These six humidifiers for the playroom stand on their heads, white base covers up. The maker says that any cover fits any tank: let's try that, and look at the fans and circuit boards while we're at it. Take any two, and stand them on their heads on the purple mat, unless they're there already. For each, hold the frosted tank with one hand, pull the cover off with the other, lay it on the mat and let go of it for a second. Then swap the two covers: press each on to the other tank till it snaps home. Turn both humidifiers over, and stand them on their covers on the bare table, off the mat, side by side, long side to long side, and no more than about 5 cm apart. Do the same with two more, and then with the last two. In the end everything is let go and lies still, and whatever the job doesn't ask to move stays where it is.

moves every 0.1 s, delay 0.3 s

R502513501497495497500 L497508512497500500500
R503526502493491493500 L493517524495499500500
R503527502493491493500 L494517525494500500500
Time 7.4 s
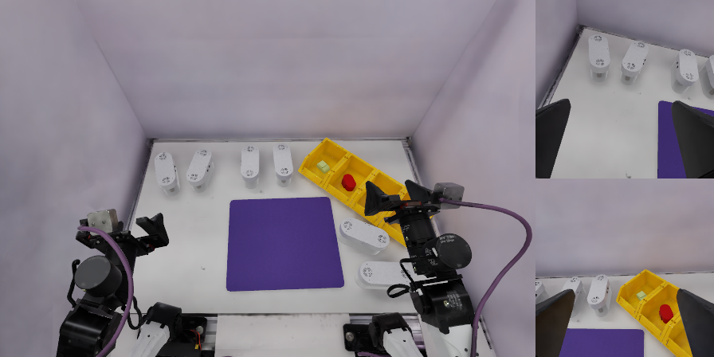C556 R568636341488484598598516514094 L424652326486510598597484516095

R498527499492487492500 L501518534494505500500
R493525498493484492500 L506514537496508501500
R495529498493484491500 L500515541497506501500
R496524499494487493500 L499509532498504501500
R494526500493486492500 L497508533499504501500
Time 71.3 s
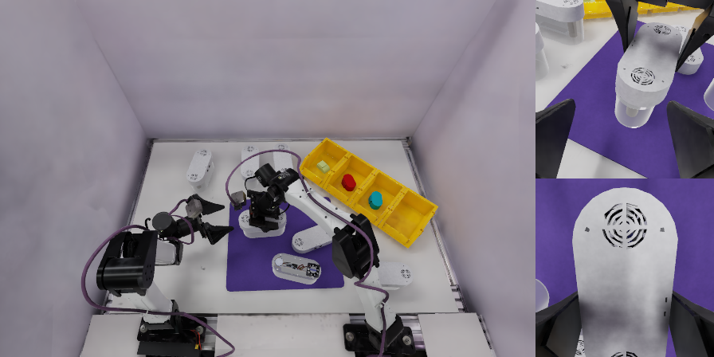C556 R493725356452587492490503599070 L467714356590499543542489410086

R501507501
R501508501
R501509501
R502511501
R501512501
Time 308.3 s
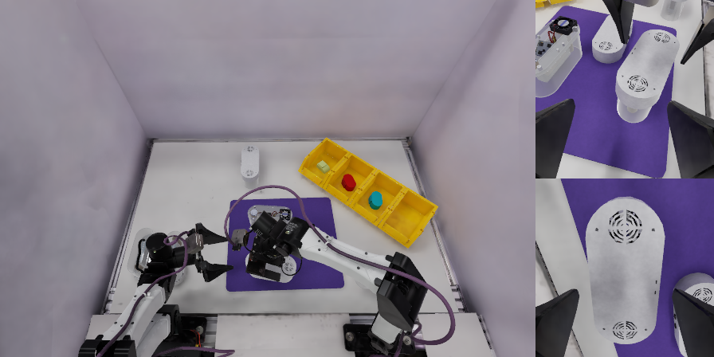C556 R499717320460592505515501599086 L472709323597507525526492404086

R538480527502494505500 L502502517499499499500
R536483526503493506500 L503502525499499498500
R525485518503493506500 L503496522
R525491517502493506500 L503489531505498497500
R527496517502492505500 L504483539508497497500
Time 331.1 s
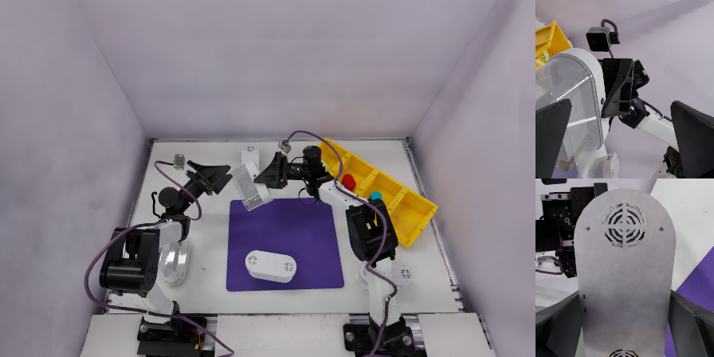C556 R489700382401509511513593534070 L468681382565480573507405468093

R500458511505506515490 L503516499494502502500
R499467511500507513490 L502507498
R499474513497508513490 L501499497503501501500
R499482513496508510490 L500495497505500500500
R500489512497507508490 L500493498505500500500
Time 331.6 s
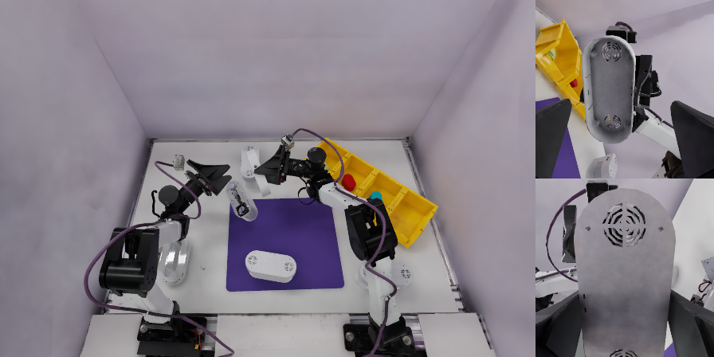C556 R489690384401496516501595531070 L467685383565486575507403476093

R500496510497505505490 L500493499505500500500
R500500509498504503490 L500493499504500500500
R499502508498504502490 L500494500503500500500
R499503508499504502490 L500496500
R499503508499504502490 L500497500
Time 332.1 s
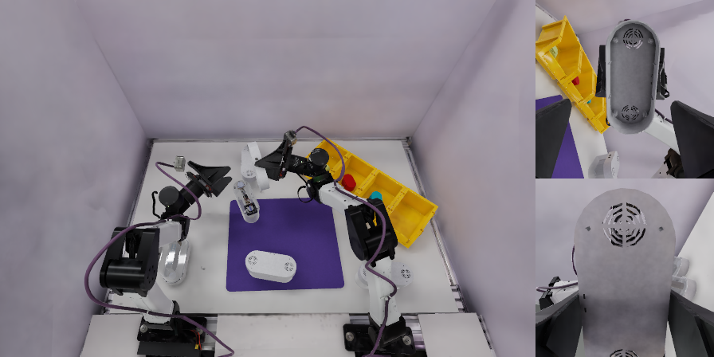C556 R489684386403488520494596529070 L468686382565486574508404475093

R499504506
R499504504
R499502501
hold
R500498498
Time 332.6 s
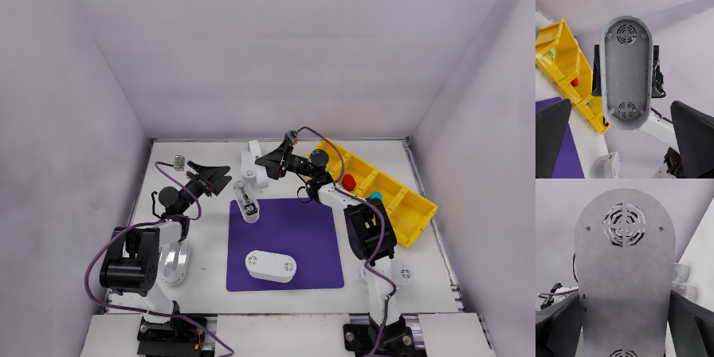C556 R489685388404487524494596528070 L468685382565484574508404473093

R500498499
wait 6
R511504493504496494490 L502504501497497506500
R522509487508494488490 L504509501494495513500
R532513480512491483490 L507512501492493519500
R542512476515490480490 L508512501492491523500
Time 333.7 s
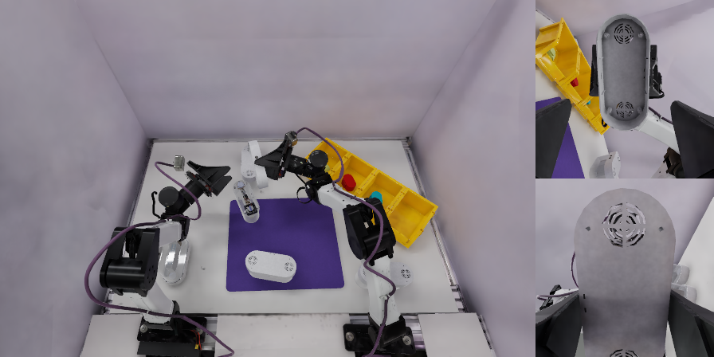C556 R488685388404487524494596528070 L468685382565485574509404473093

R545503475518489480490 L506516505491490525500
R543501473519488480490 L504522507489489526500
R538506471517488481490 L502526507488488526500
R534511471514488482490 L501528505487488527500
R533511473512488483490 L500526504488488527500
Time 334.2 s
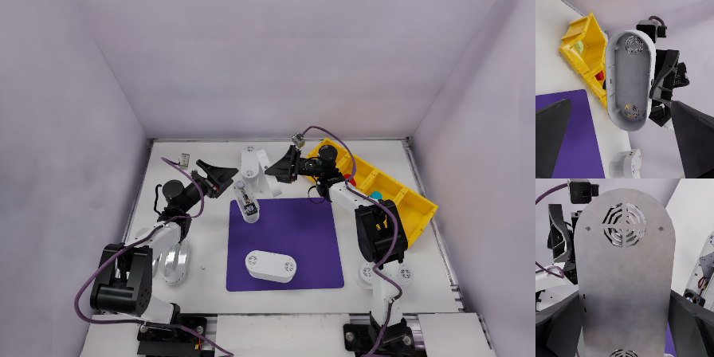C556 R500691383401505515511590542070 L472687381562506578533407481093

R534506474513488484490 L499523503489488527500
R537502471514488484490 L497521503489487527500
R539502468514487484490 L497520502490487528500
R542503465514487483490 L496518502490487528500
R544504464515487481490 L495520502490487528500
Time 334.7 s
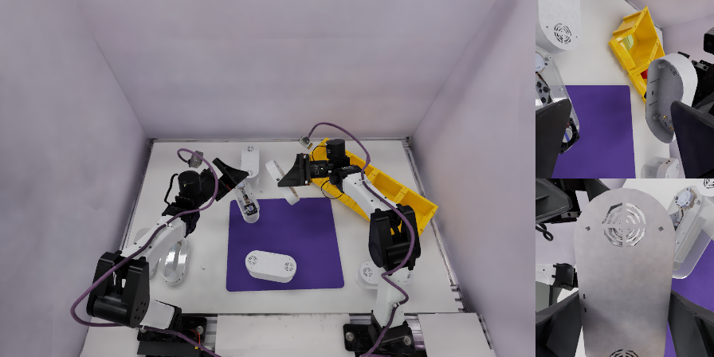C556 R510698378403524508524580555070 L476695382550532580557418496093

R546506463515486480490 L494525502488487528500
R547506462515486479490 L493530502487487529500
R547503463516486479490 L492531501487487529500
R547500464517486480490 L491529500488487529500
R547500464516487480490 L490526499489486529500
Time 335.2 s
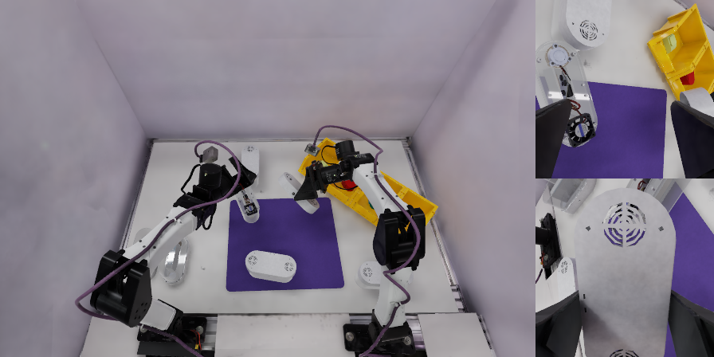C556 R525706370412547500532560573070 L479699383528553580580441511093

R547505462514487480490 L489525499489486529500
R546510463513488479490 L488524498489486529500
R546512465512488479490 L486524497489486529500
R533507473508491485490 L485519496492489523500
R531504476508491487490 L484518495493489521500
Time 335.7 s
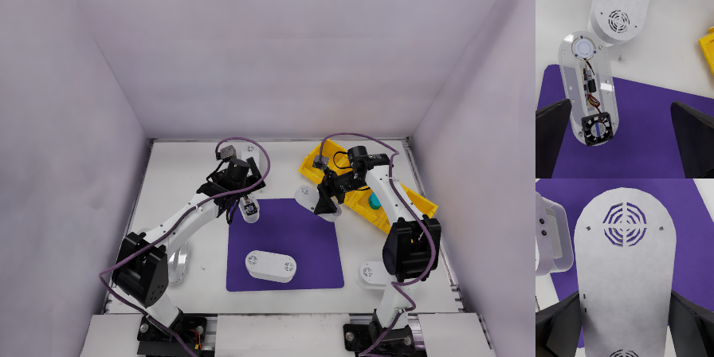C556 R539708363425566502533535588070 L481706384505566575591466524093

R529504477507492488490 L483516495494489519500
R529507475506492488490 L486514498495490517500
R522502481505495492490 L489512498496491513500
R518500485505495493490 L489513496497493510500
R516500486504496495490 L489512497499494507500
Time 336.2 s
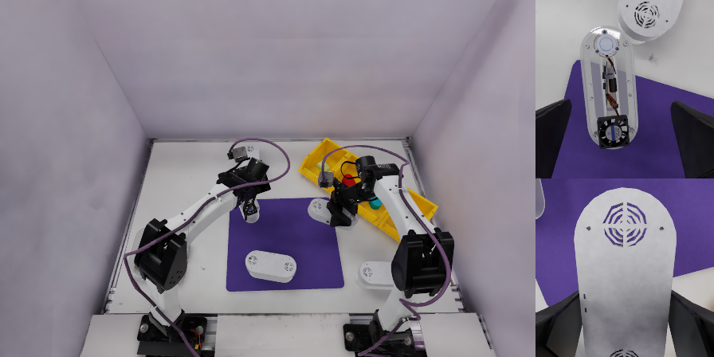C556 R551713355440580504528517595070 L480712384484572568594491532093

R515502485503496495490 L491511498501495505500
R514501485502497496490 L492512499501495505500
R513500486502497496490 L493515499501495504500
R511499486502497497490 L493516498500495504500
R511500486501498497490 L493518498500496504500
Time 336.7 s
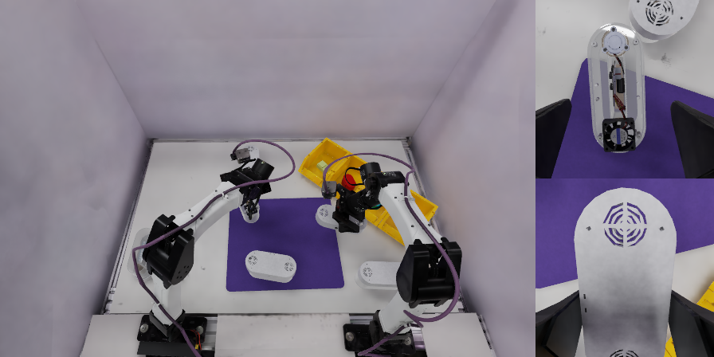C556 R557715352448585507523507597070 L479715383477573565594498535093

R511500486501498497490 L493518498500496504500
R508499487 L493518498500496504500
R506498488 L494515499500496504500
R504497489 L494513499500496504500
R503497489 L494512499500496504500
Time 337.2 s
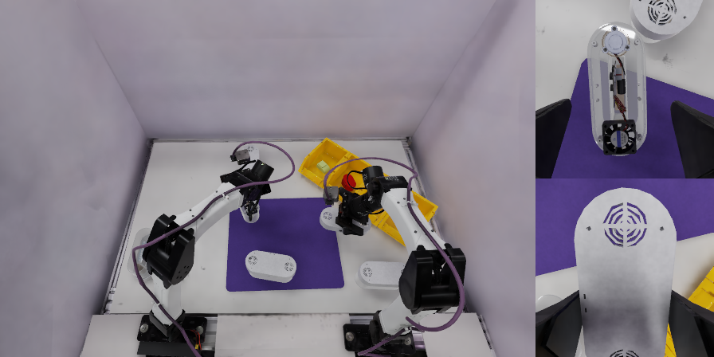C556 R561716351453588510520500598070 L479717383477573565594498535093

R502497489 L494512498500496504500
R502497489497500502490 L494512498500496504500
R501498489497500502490 L494511498500496504500
R500499490497500502490 L495508498500497503500
R498500491497500502490 L497503499
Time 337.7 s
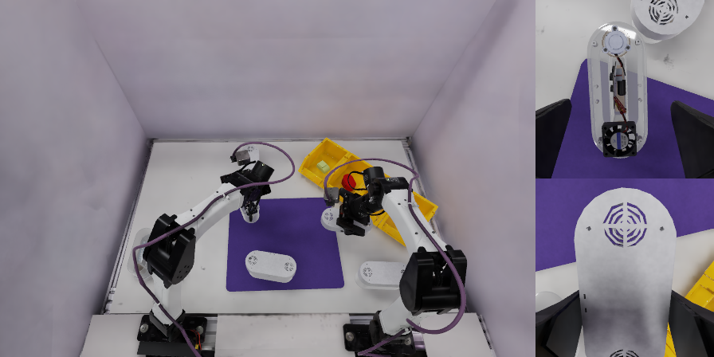C556 R562716351453588510520499598070 L479718383476572565593499536093

R497500494 L498499500
R497500497 L499498500
R498500499
R498500500
hold
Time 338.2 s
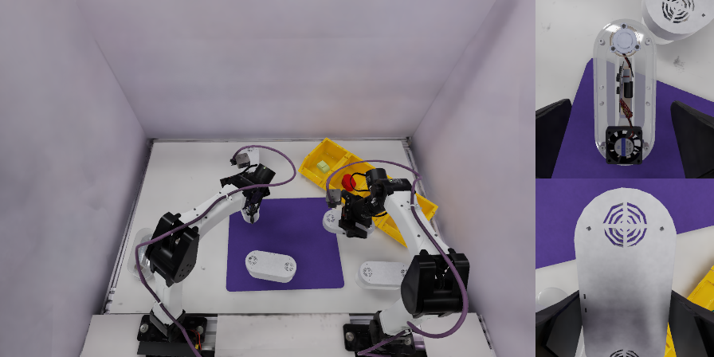C556 R562715349453588509520501598070 L477721383472572564592502539093

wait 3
L501504502
L502509504
L502513505
L502518506
L501524507
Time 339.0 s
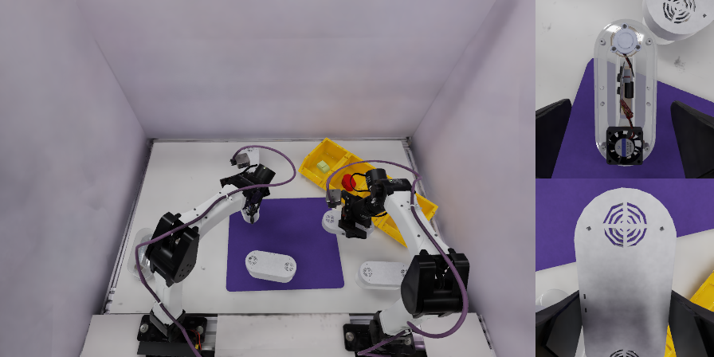C556 R562715348452587509520501598070 L477721383471571564592502539093

L500527507
L500523506
L500519506
L500515506
L500514506
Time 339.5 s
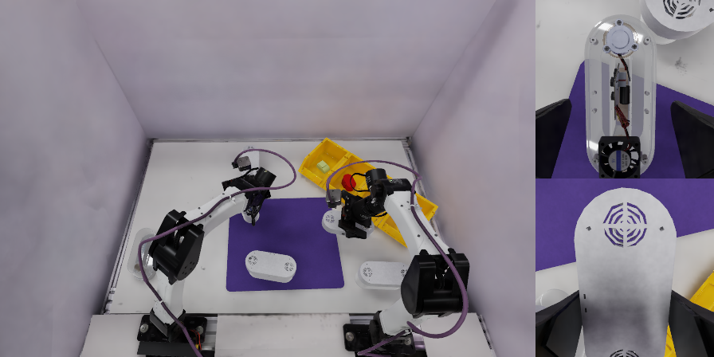C556 R562715348452587509520501598070 L478727384471571564592502539093

L499514505
L498515505
L497515504
L497512504
L497509503
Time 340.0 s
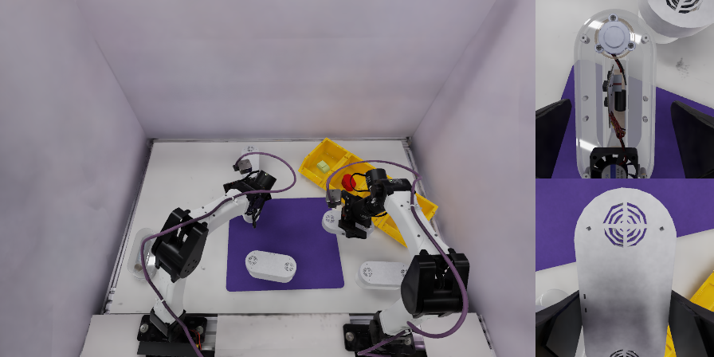C556 R562715348452587509520501598070 L479731385472571565592501539093

L497507503
L497505503
L496505503
L496505502498500501489
L497504502498500501489
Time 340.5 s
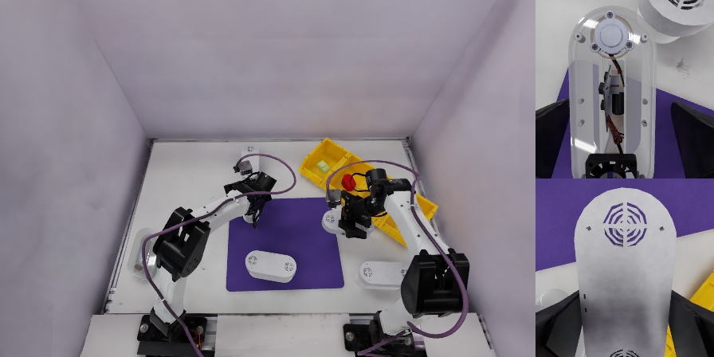C556 R562715348452587509520501598070 L479733385472571565592500539093

L498502502498501501460
L498501502499501500460
L498500502499500500460
L501500502499501499460
L500500502499501499460
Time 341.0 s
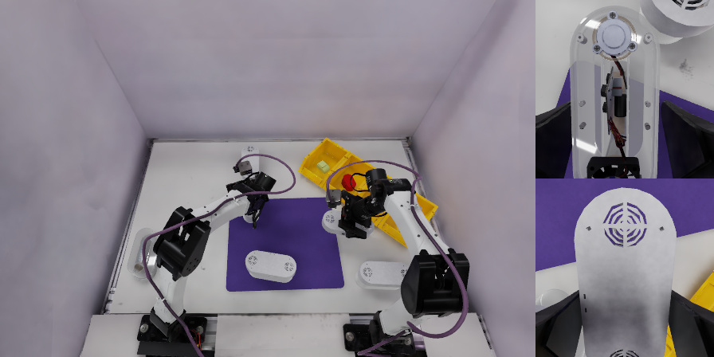C556 R562715348452587509520501598070 L478734385471571564592502539069

L500499502499501499460
hold
hold
hold
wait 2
L502486497
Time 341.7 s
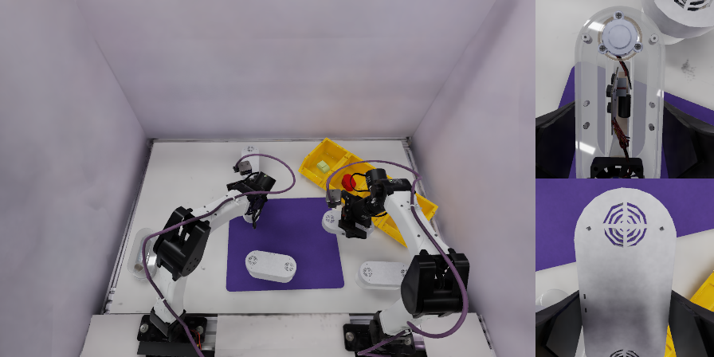C556 R562715348452587509520501598070 L478733385471571564592502539069

L504472493
L506461489499506499490
L509452486500511499490
L514450487503519498490
L518450488505524497490
L522460487505528497490
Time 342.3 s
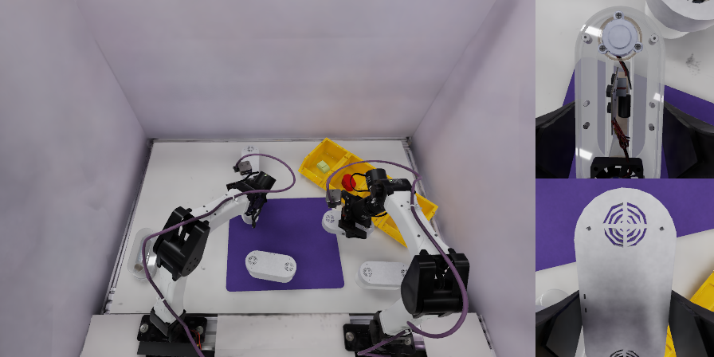C556 R562715348452587509520501598070 L477732383472574561593506536069

L525471486504530497490
L529478488504532497490
L530479489504532496490
L532476490506533495490
L534473491507533494490
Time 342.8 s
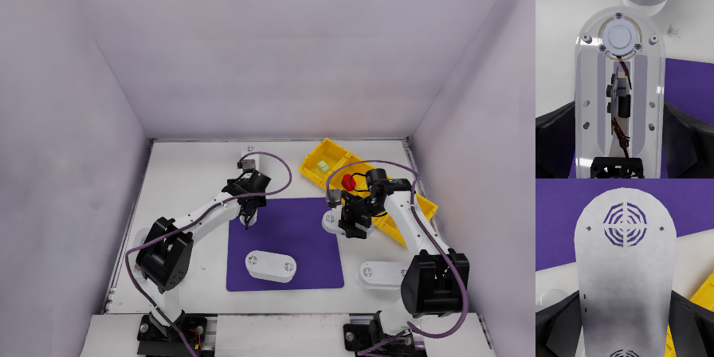C556 R562715348452587509520501598070 L480724378488575565599505512069

L535472490507533493490
L536472490507533493490
L536473489507533493490
L535474488507533493490
L535474487507534493490
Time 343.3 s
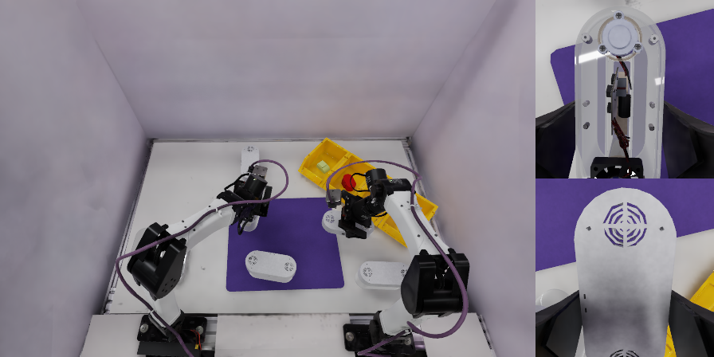C556 R562715348452587509520501598070 L487724372512577562597504476069

L535473486507534492490
L535472486506534492490
L534472485506534492490
L534472485506534492490
L534471485506534492490
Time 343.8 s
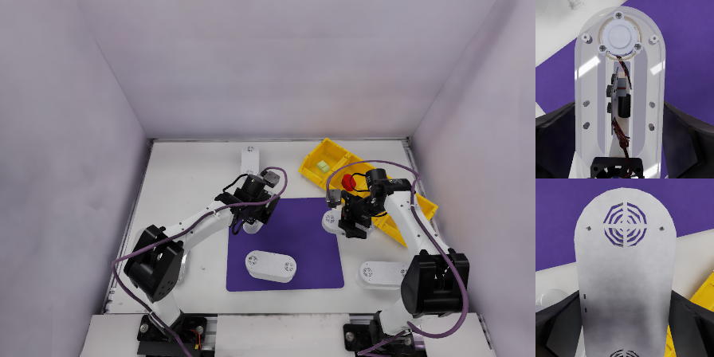C556 R562715348452587509520501598070 L494724368533578553583502444069

L534471485505534492490
L534470485505534492490
L535472486504535492490
L535477484503535493490
L534484482501535494490
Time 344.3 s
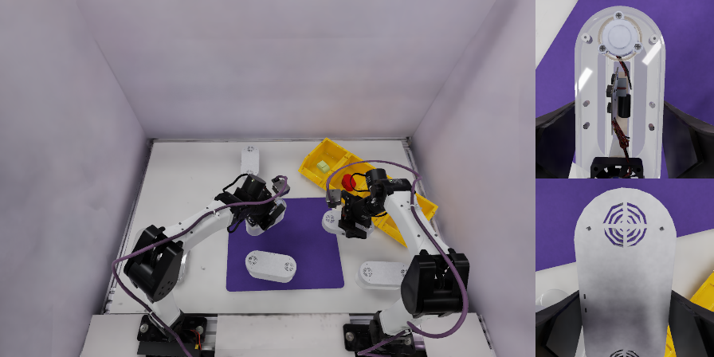C556 R562715348452587509520501598070 L500723362551577537559500419069

L532487479501535494490
L531490478500535494490
L530491477500536493490
L527498479500533493490
L522504481500529493490
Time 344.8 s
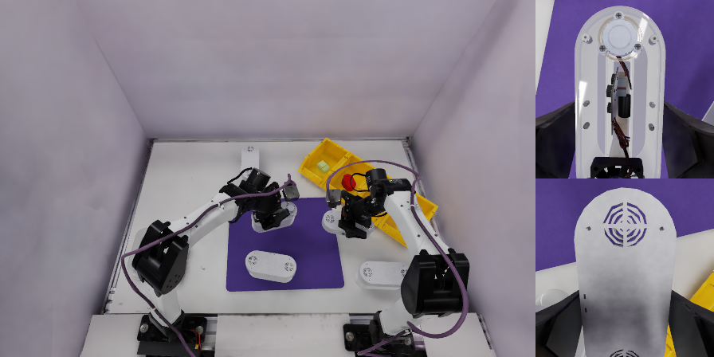C556 R562715348452587509520501598070 L508721358563576515524499403069

L518501483500521493490
L516500486500515493490
L516497490500510492490
L516497491500508492490
L515501491499506493490
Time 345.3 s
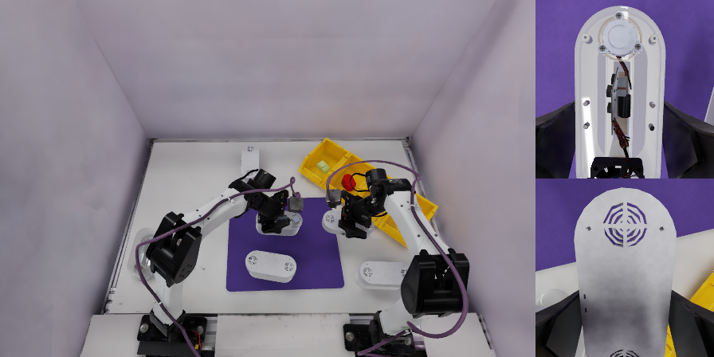C556 R562715348452587509520501598070 L510727355564577498499498400069

L514504490498505493490
L513504489498505494490
L513503490498505494490
L514502491498505494490
L514502491498505493490
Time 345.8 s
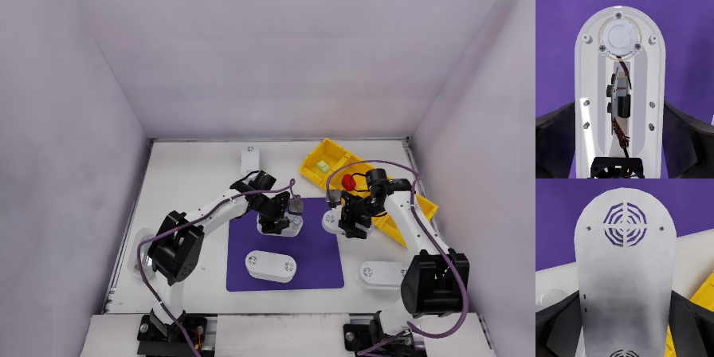C556 R562715348452587509520501598070 L511730355565576497496500400069

L513501490498505493490
L513498489498505494490
L513495490498505494490
L513494490498505494490
L513494490498505494490
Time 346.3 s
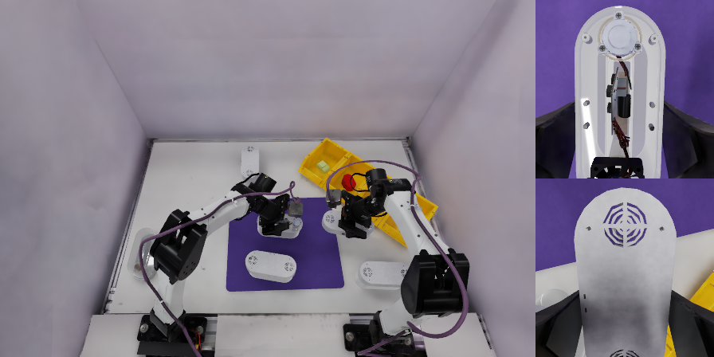C556 R562715348452587509520501598070 L511733355565576497496500400069

L513494490498504494490
L513494490498504494490
L511495491498504495490
L505497494498502497490
L501498498
L498500501
L497500501
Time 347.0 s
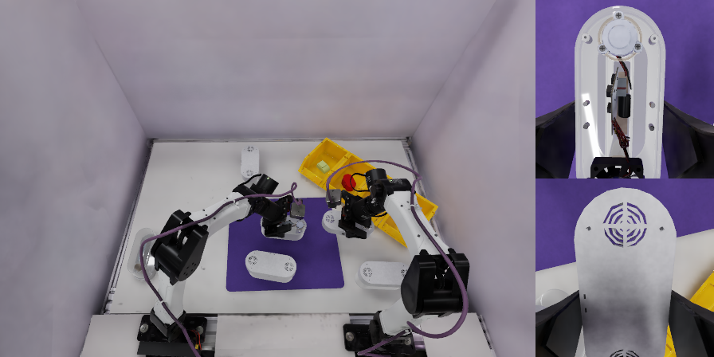C556 R562715348452587509520501598070 L515731353569573493491499400069

L497500501
L497500502
L498499502
L499499501
hold
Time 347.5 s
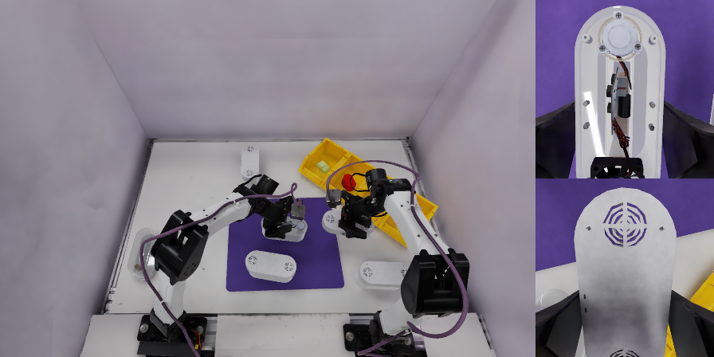C556 R562715348452587509520501598070 L515731352569572492490498400069

L499502501
L499504501
L499506501
L500508501
L500508502
L500508502
L500506502501499500519
L500504501500499501519
L500503501500499501519
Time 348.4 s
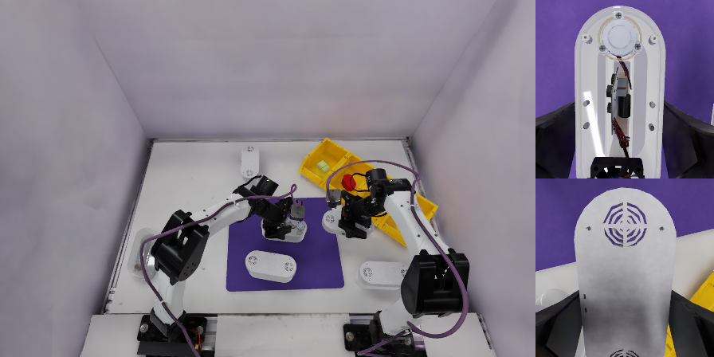C556 R562715348452587509520501598070 L515733352569572492490498400069

L499503500
L498495500
L498487500
L498467500
L498447500
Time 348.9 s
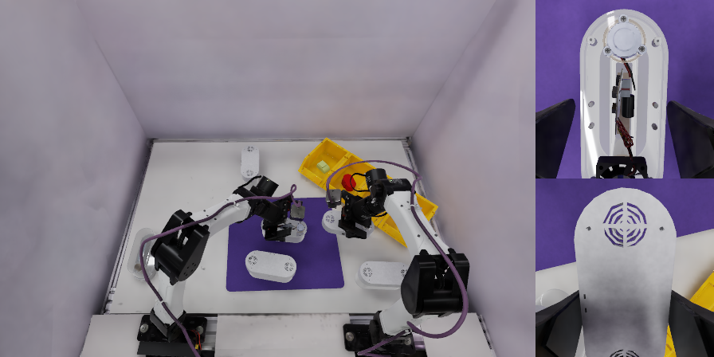C556 R562715348452587509520501598070 L515733353570571493490499400086

L495438502499497495500
L489438499498495489500
L477456495495493484500
L469475495493491480500
L466493496492490478500
L471498499493491476500
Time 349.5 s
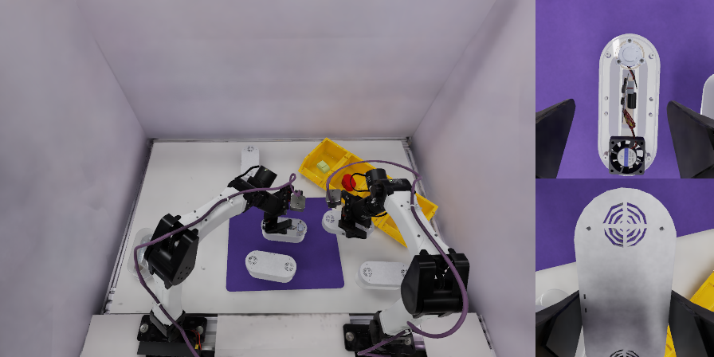C556 R562715348452587509520501598070 L514715354576565495493501400086

L476493503496491474500
L478487505499492472500
L479484505500492472500
L479482506501493472500
L488481506503495479500
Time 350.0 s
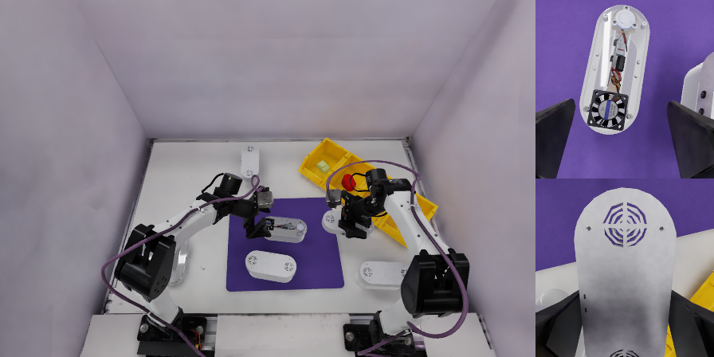C556 R562715348452587509520501598070 L501718351589547500506489401086

L490481506503496481500
L491481506503496483500
L490487504502497486500
L488492505501496488500
L490495506500496490500
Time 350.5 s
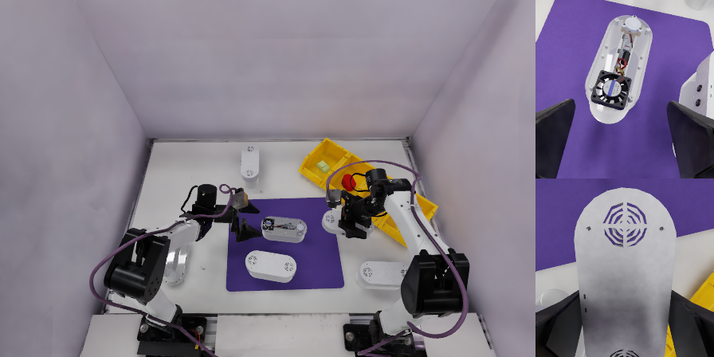C556 R562715348452587509520501598070 L493716351598519509512484402086

L490500504498496491500
L492501504498496493500
L492500505498496494500
L491499505499495494500
L489501505498494493500
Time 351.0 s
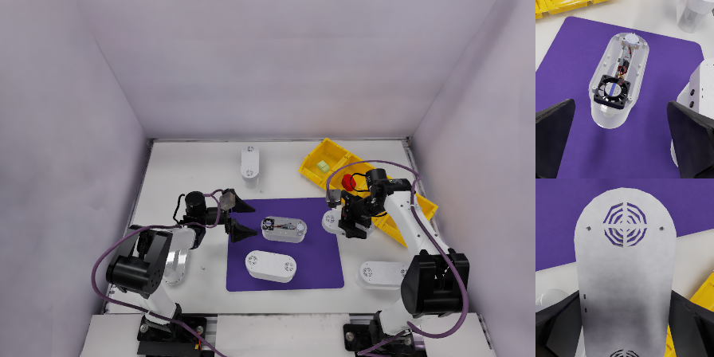C556 R562715348452587509520501598070 L489714352599507511513483402086

L490503505497494494500
L494502505498495496500
L497499505499496497500
L498499505499496498500
L498503505498496499500
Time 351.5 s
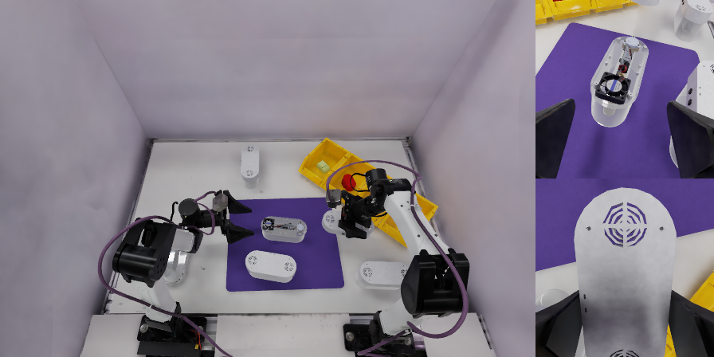C556 R562715348452587509520501598070 L487714352599500513513481403086

L497506506496496500500
L498506506496496500500
L498505505497496500500
L499503504498497500500
L499501504
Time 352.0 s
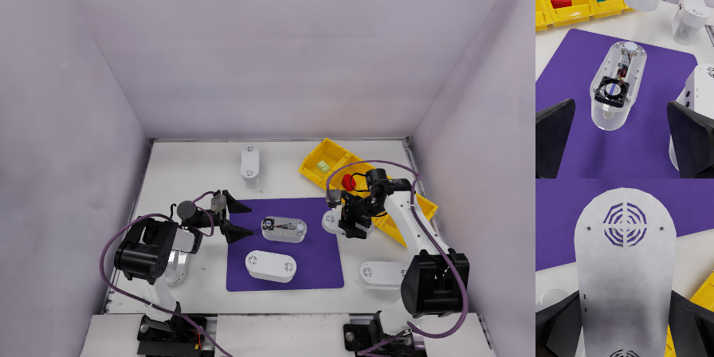C556 R562715348452587509520501598070 L486713352599498513513482402086

L500500503
L500500503
hold
hold
hold
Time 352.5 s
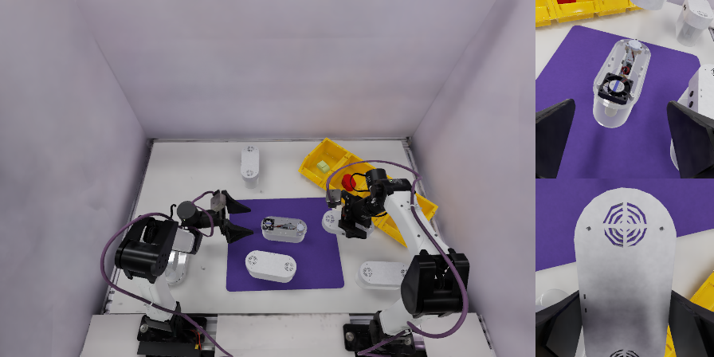C556 R562715348452587509520501598070 L486714352599498516515480403086

hold
R492489501500499500490
R483479502
R470478505501498500490
R459480507
R456489506500498500490
R456494508
R456497512500500500490
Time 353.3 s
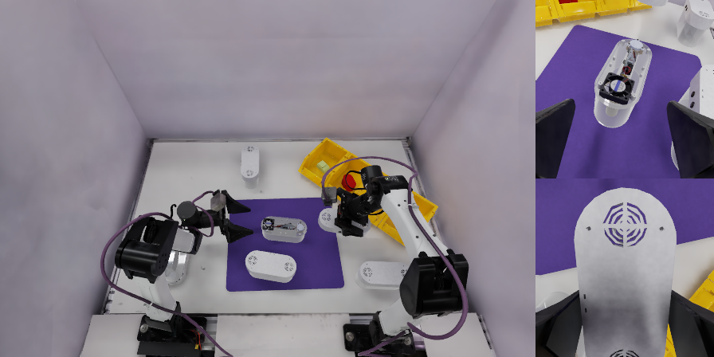C556 R557711349452587508518501598070 L486714353599498516516480403086

R456499515
R454500516
R453499517502501501490
R453498518503501501490
R452498519503501501490
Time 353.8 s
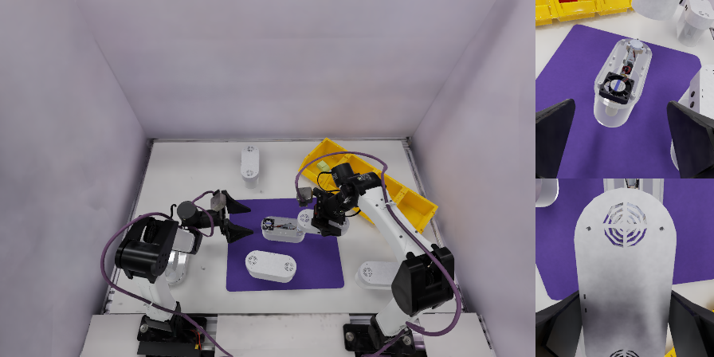C556 R540710347452588503513503599070 L486714353599498516516479403086

R455499518503501501490
R459499517503501501490
R465499516503501501490
R477498514503502501490
R482503514503502502490
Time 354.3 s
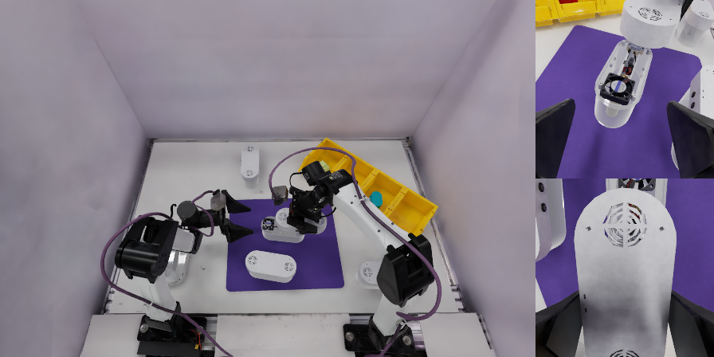C556 R523711349453588502510504599070 L486714353599498516516480403086

R486506512503501502490
R485509513504500502490
R485511511503500501490
R486513510
R488514509
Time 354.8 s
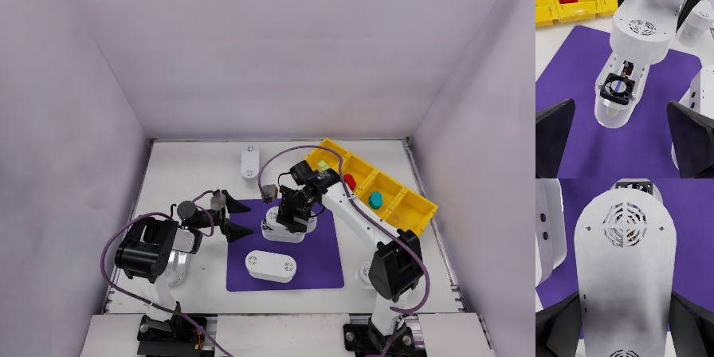C556 R516711351452588502511503599070 L486714353599498516516480403086

R489514508
R490515507
R491514506
R493512506
R494510506
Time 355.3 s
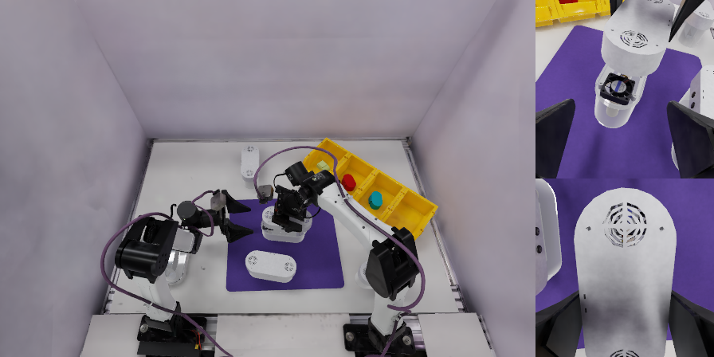C556 R513714352452588504511502599070 L486714353599498516516480403086

R495509505
R495508505
R496508505
R496508504
R498505503
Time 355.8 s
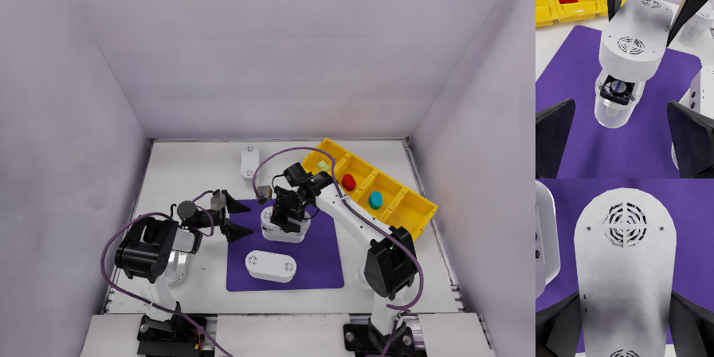C556 R512715352452587504511502599070 L486714353599498516516480403086

R499502501
hold
hold
hold
hold
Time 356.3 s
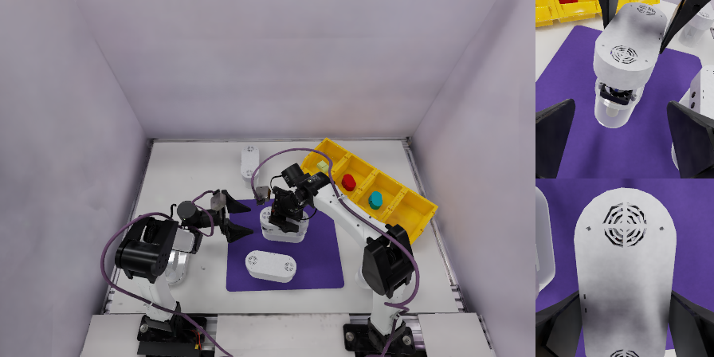C556 R511717353452588504511501599070 L486714353599498516516480403086

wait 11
R500501499500499501490
R499503499
R498505499501498502490
R497504501502497503490
R496501502502497503490
R495496503503497503490
R495494504503497504490
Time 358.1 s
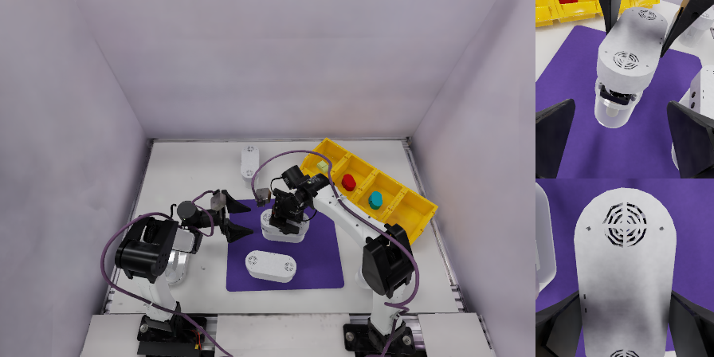C556 R512720352453588503511503599070 L486714353599498516516480403086

R495494503503497503490
R495494503502498503490
R496494502502498503490
R496495502502498503490
R496495502502498503490
